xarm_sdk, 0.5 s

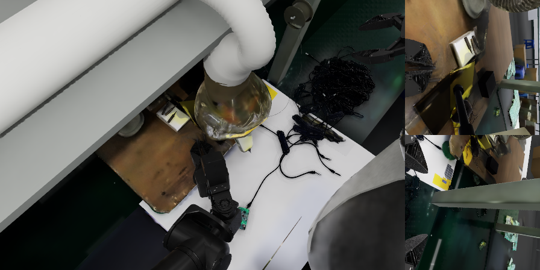R 270 -454 230, 76 28 -59, 35 -94 1, 92. L 404 15 93, 77 -46 -45, -51 -86 0, 5. Camera 191 226 855, 27 -29 -92, -73 -69 0
right.set_servo_cartesian([269.7, -454.4, 229.8, 178.8, -54.1, 21.4])
right.set_gripper_position(850)
left.set_servo_cartesian([403.7, 14.9, 93.1, 179.6, -63.4, -30.2])
left.set_gripper_position(46)

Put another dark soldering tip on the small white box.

left.set_servo_cartesian([415.6, 17.6, 124.6, 181.6, -60.8, -40.7])
left.set_gripper_position(0)
